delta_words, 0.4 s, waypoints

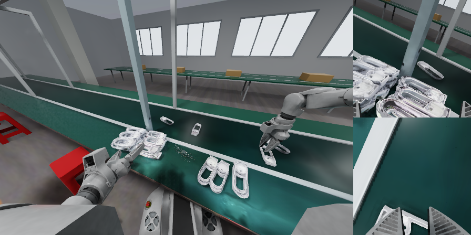R 575 523 436, 0 100 0, -6 0 100, 32. L -229 404 332, 2 35 94, 95 -30 10, 119. Base. Camera 611, 0 55 84, 100 0 0

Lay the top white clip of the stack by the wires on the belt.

R left 42 up 7 near 2 ccw 11 open 2 L right 0 close 1 B499500499
